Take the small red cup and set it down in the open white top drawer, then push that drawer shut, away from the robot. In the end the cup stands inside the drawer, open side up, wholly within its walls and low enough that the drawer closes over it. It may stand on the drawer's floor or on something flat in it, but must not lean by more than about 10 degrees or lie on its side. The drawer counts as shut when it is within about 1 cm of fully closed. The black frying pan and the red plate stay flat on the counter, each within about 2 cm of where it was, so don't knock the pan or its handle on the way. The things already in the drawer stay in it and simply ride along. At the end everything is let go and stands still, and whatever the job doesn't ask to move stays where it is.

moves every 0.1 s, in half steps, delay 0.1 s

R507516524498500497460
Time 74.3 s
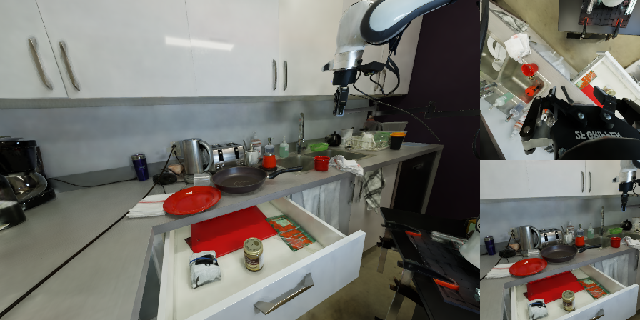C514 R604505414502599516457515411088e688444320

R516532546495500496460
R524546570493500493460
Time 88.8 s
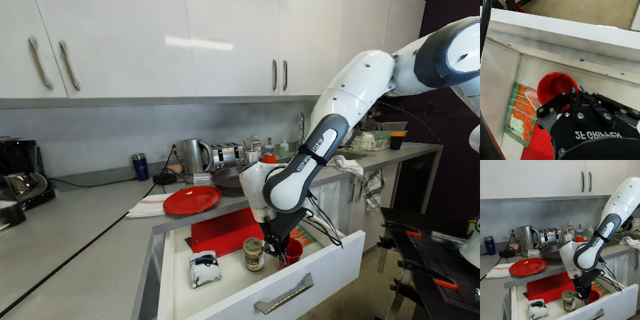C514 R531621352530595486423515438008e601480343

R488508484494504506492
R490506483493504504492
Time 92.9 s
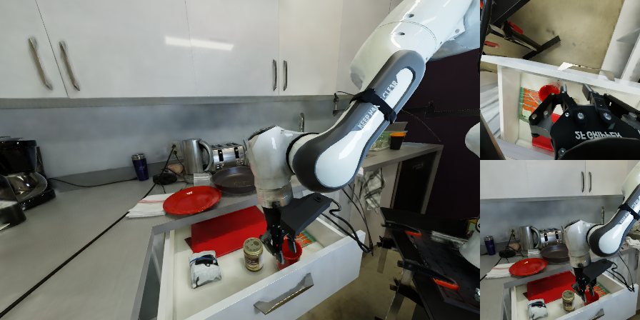C514 R528594332514599499417512446045e616462332

R517482431546506533500
R516486427547506535500
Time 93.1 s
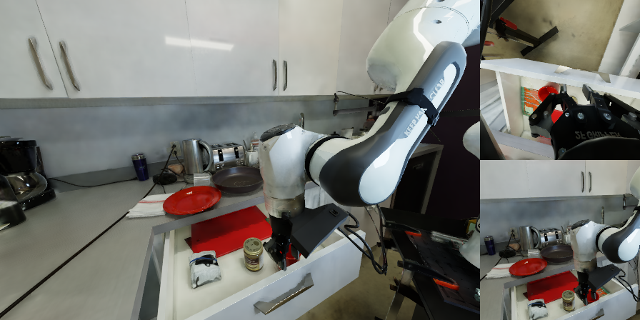C514 R528594327508599510415512449045e618460328

R514490426547506535500
R510502428544504534500
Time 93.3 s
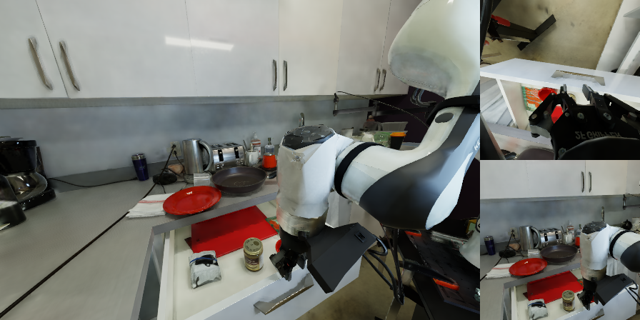C514 R529594319499597525412511453045e621458321

R505514431544504534500
R501538443544504534500
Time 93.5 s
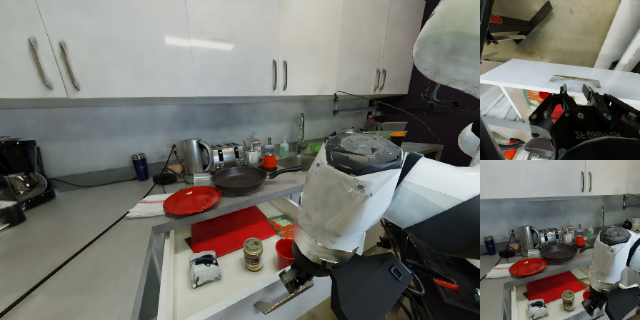C514 R530594314493594533411509455045e622458317

R495560454544504534500
R492580479545504531500
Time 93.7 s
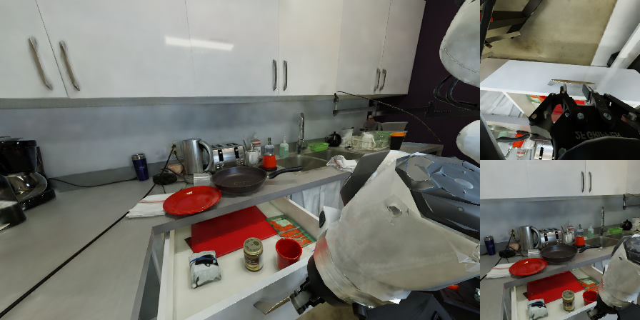C514 R531597309486590542410506458045e622459311

R483590499545504531500
R472574508536502525500
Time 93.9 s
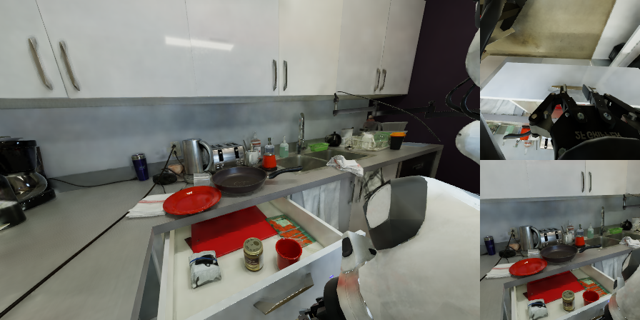C514 R533603306481584551408504460045e620463305

R456550536528500518500
R443524560520498514500
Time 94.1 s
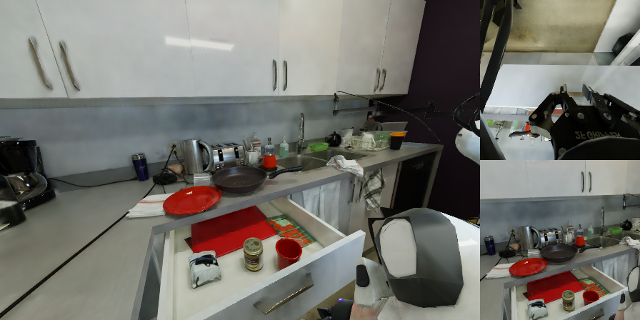C514 R533610307478579558407502463045e617468299

R441502569515496509500
R446492566510494508500
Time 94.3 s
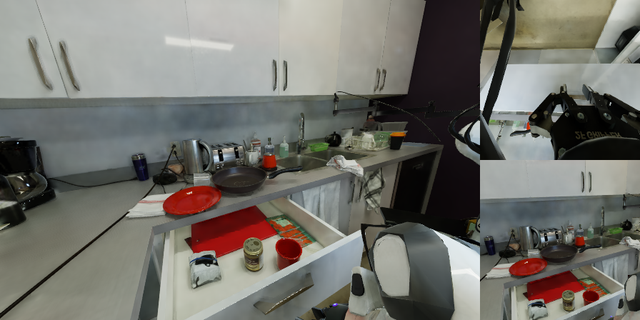C514 R531613311477576561407501464045e615472297

R454492551506492506500
R461496543503492505500
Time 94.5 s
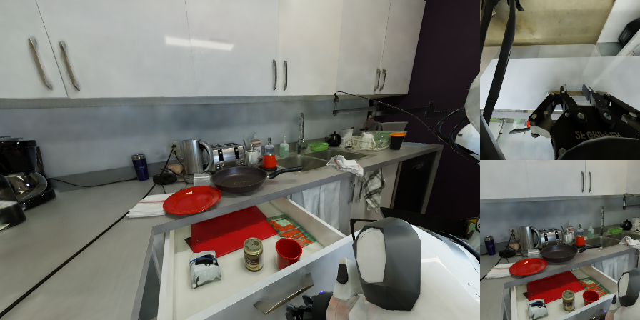C514 R528612316477574563406501465045e614473298

R463496546504492502500
R458496558504492502500
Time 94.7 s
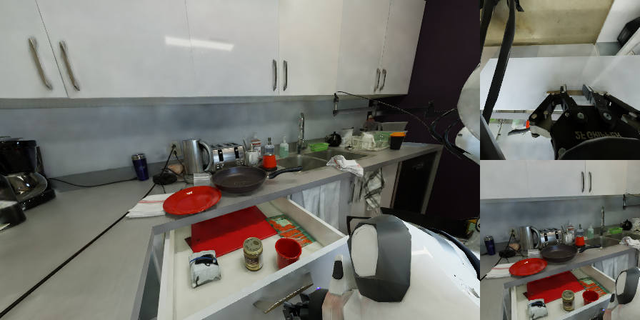C514 R527612317476575562407500464045e613473298

R454494575505492501500
R448494588505492501500
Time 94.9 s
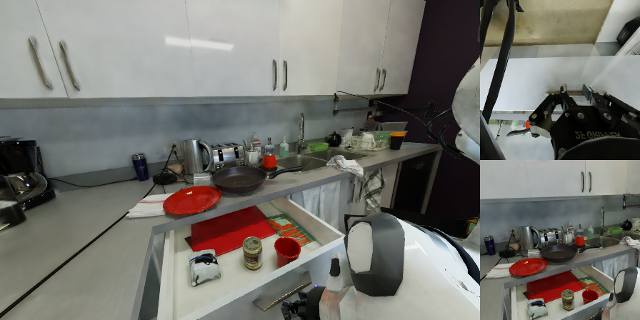C514 R526612319476575562407500464045e613473299

R441494604507492500500
R437494616507492500500
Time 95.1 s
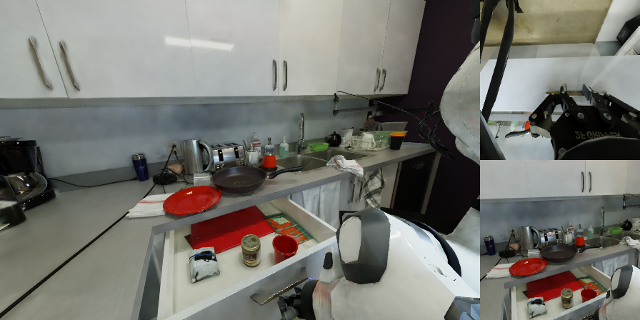C514 R525612322476575561407499464045e612473300

R433494625508492502500
R430494632510492501500
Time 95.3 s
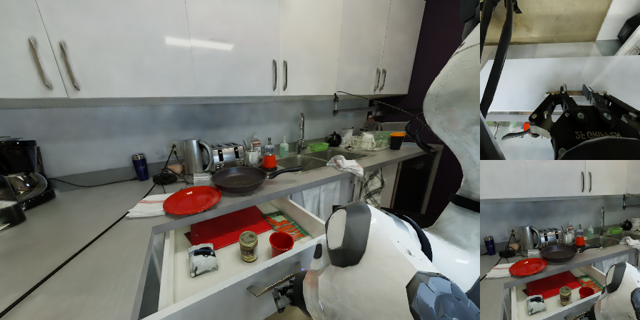C514 R523612327476575561407499464045e611473302

R436494618510492501500
R436494621509494499500
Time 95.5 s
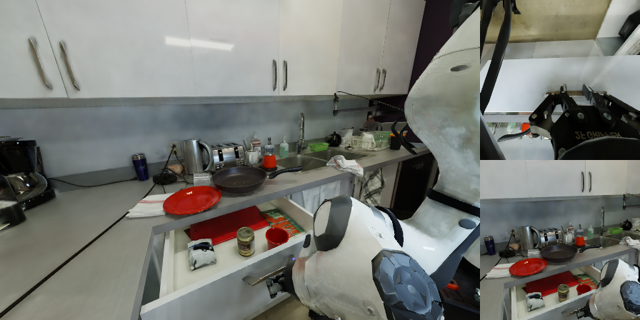C514 R520612334475575561407498464045e609474304

R436494621509492499500
R436494621509492499500
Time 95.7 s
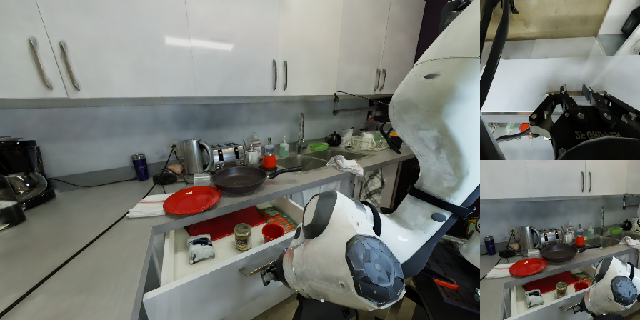C514 R517612340476575561407498464045e608475307

R435494624509492499500
R433494628510492501500
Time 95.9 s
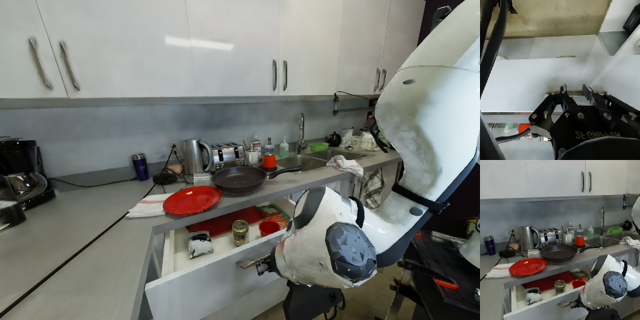C514 R515612346476576561407498465045e606476309

R433494628510492501500
R432494630512492500500
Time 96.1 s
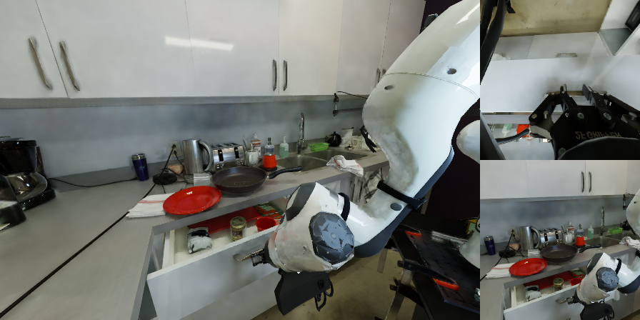C514 R512612352476576561406498465045e604477312

R432494630511490498500
R434494629511490498500
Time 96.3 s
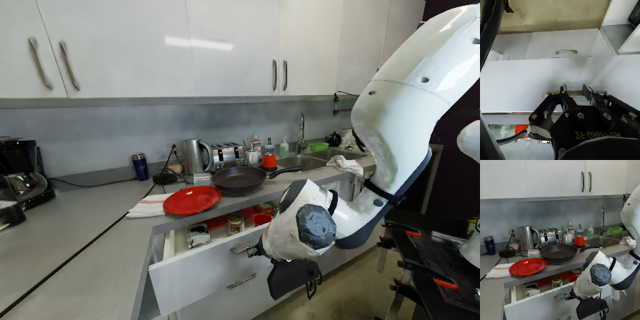C514 R509612359476576561406498465045e602479314

R434494629509490499500
R432494630510492501500
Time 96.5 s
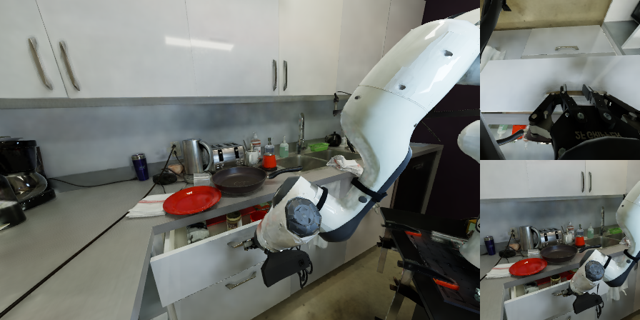C514 R505612367476575561407499464045e600481318

R434494627510492501500
R434494627509492499500
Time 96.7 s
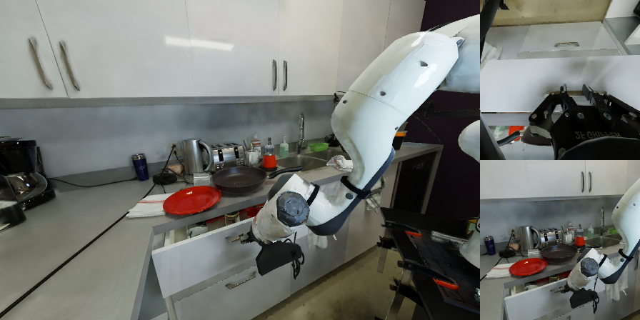C514 R503612373475575561407498464045e599483321

R434494627509494499500
R444496604509494499500
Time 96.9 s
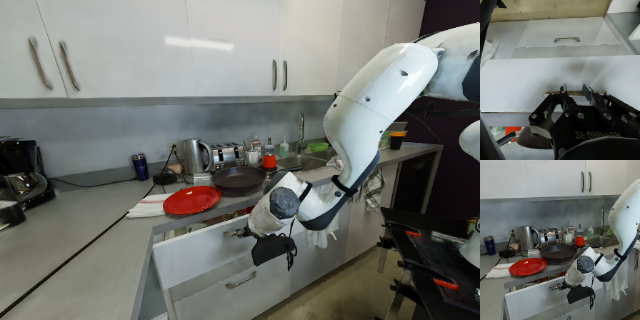C514 R500612379475575561407499463045e597485324

R448496595507494500500
R451496589506494499500
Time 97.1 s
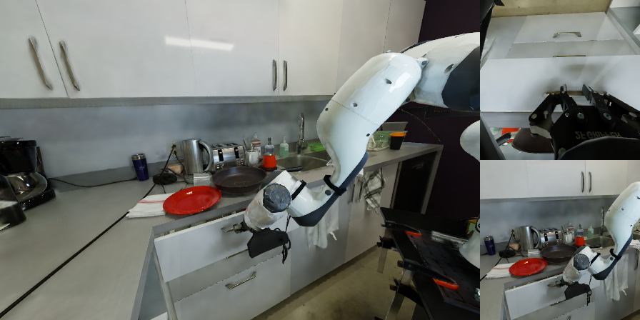C514 R497612387474574562407499463045e596488328

R455496579506494499500
R458496573506494499500
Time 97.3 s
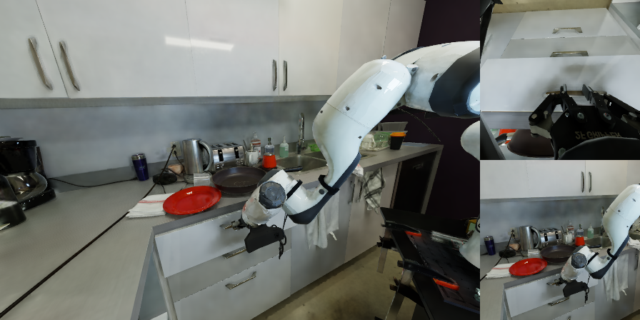C514 R495612391475574562407499463045e595489330

R462496565506494499500
R464496557504494500500
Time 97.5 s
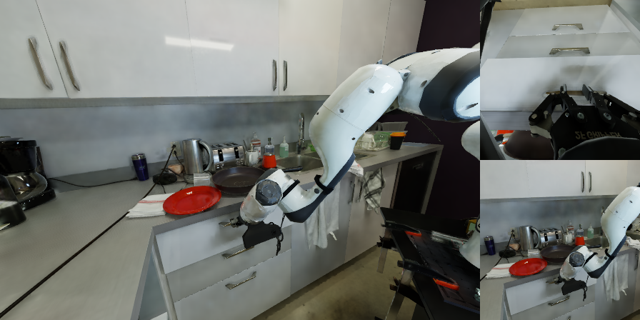C514 R494612394475574562407499463045e595490332

R467496550504494500500
R470496544503494498500
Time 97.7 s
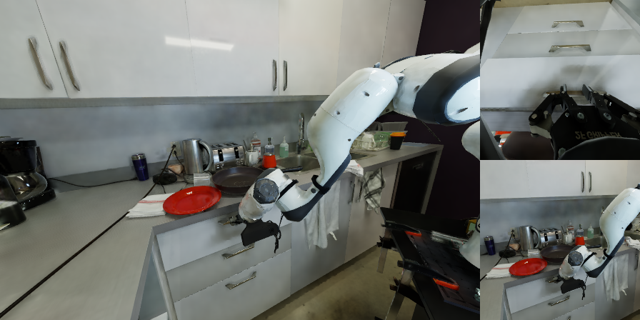C514 R493612396474574562407499463045e594492333

R472496536503494498500
R476496529503494498500
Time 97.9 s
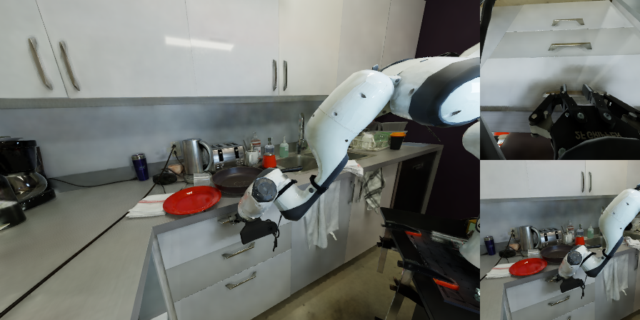C514 R493612398474574562407499463045e594492334

R480496524504494500500
R480494524506494499500
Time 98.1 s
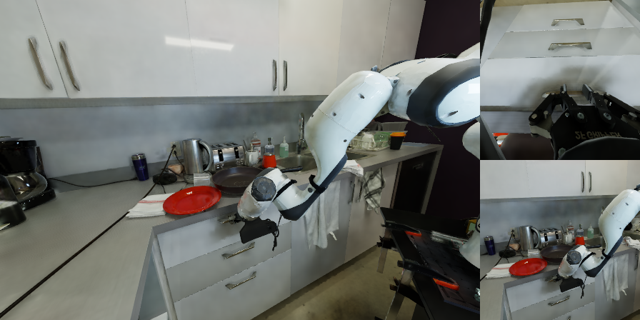C514 R492613398475574562407499463045e594492335

R480494524506494499500
R480494524506494499500
R484486512506494499500
R490476499506494499500
R503452470506494499540
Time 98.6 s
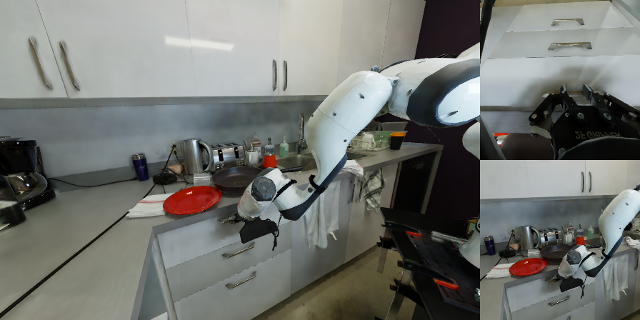C514 R492613398475574562407499463045e594492334

R514430442506494499540
R529412417506496499540
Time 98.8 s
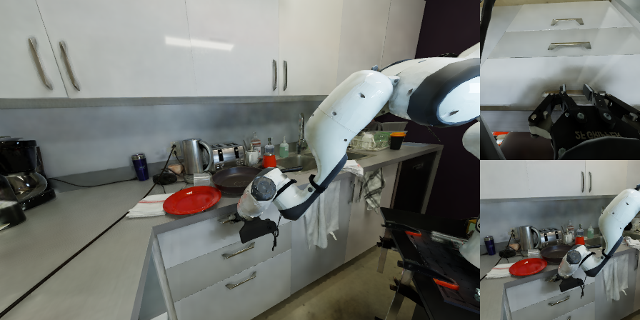C514 R491610396473574562407498462057e595491333

R547404401505496497532
R546424425504498495522
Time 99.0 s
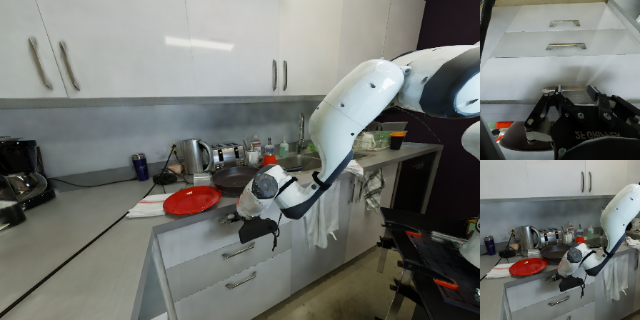C514 R491606391473574562407498462071e596488331

R541446456504498495513
R534468486504498495500
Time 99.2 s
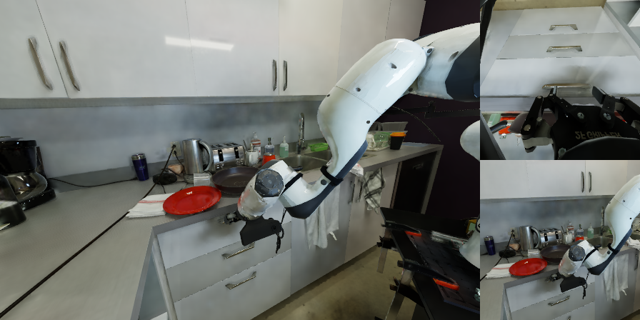C514 R493601385473574562407498462087e599482327

R527484502505496497500
R519490505505496497500
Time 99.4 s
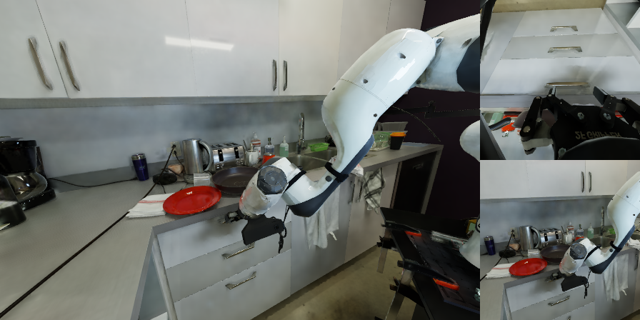C514 R495599384474574562407498463088e600480327

R513488499505496497500
R507486496
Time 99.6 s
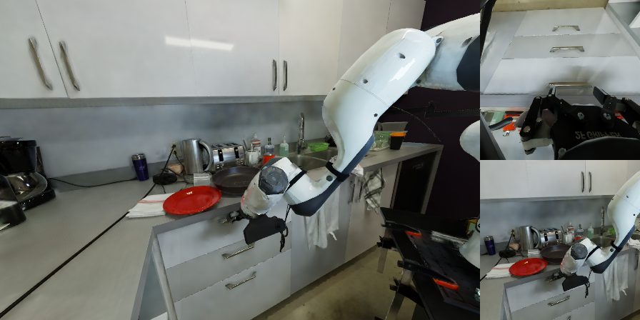C514 R496600385475574563407499463088e600480327

R503486493
R502490496
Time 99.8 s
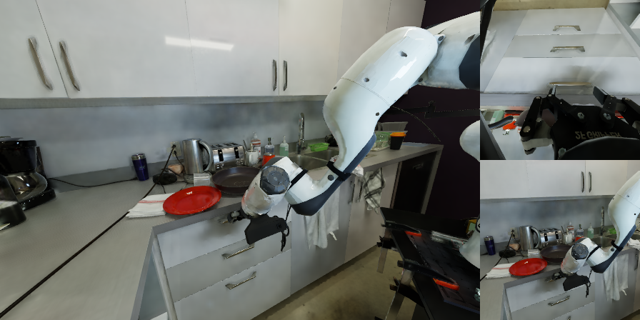C514 R497599384474573563408500462088e601479326

R502496499
hold
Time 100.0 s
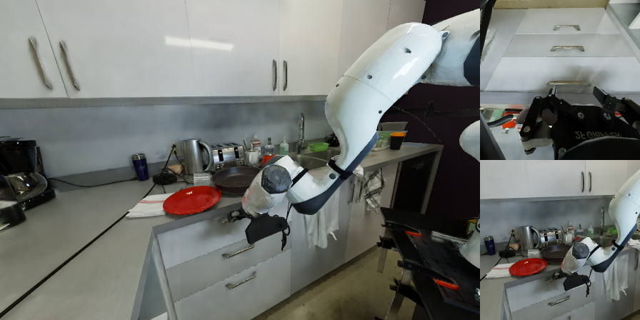C514 R497598384474573563408500461088e601478326

hold
hold
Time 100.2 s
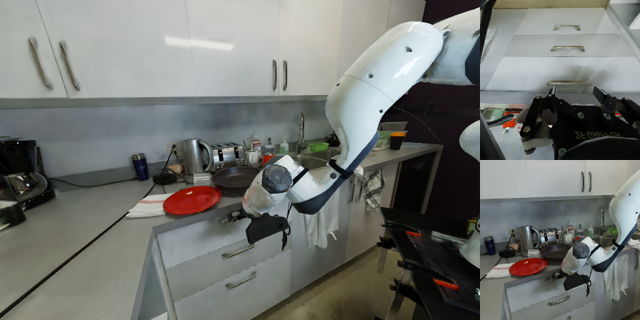C514 R497598384474573563408500461088e601478326

hold
hold
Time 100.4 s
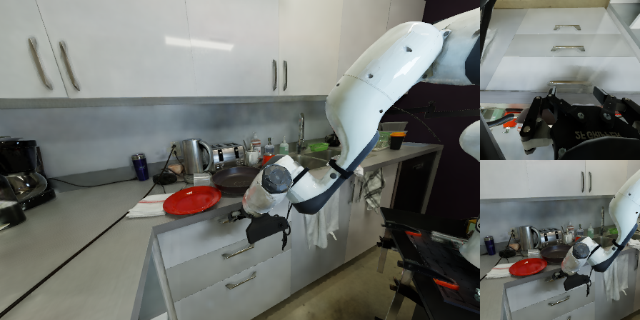C514 R497598384474573563408501461088e601478326

hold
hold
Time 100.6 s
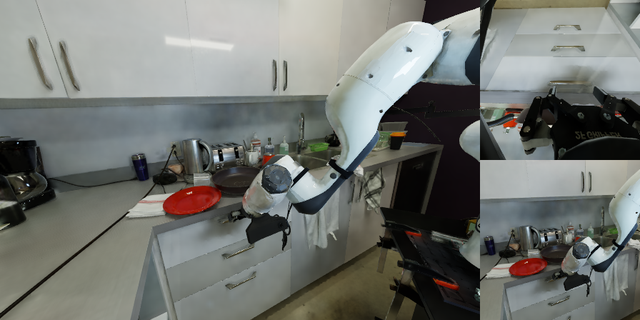C514 R497598384474573563408501462088e601478326

hold
hold
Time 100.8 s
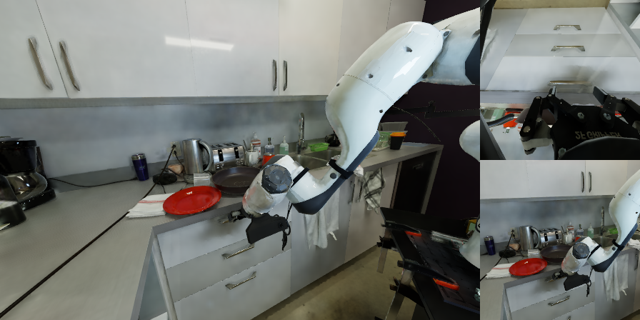C514 R497598384474573563408501462088e601478326

hold
hold
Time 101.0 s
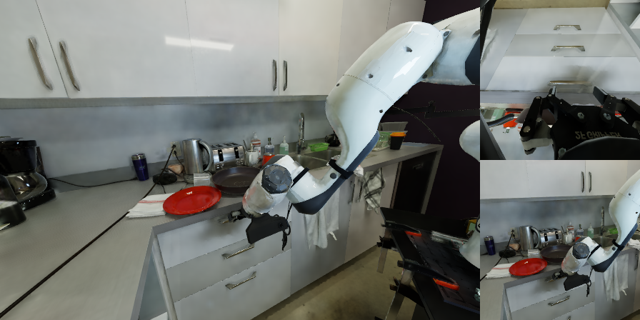C514 R497598384474573563408501462088e601478326

hold
hold
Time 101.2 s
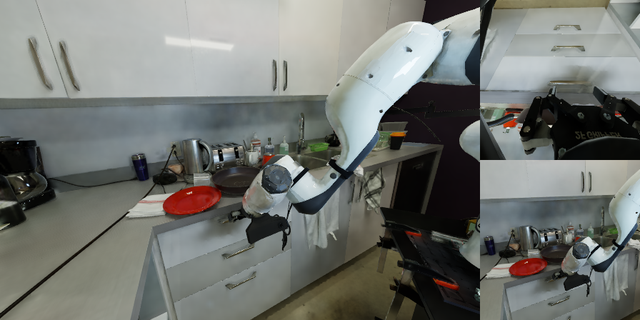C514 R497598384474573563408501462088e601478326

hold
hold
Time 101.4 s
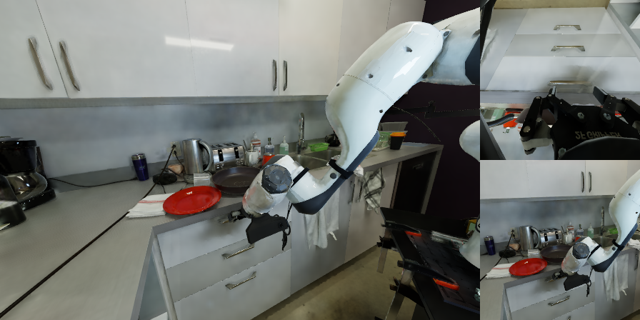C514 R497598384474573563408501462088e601478326

done
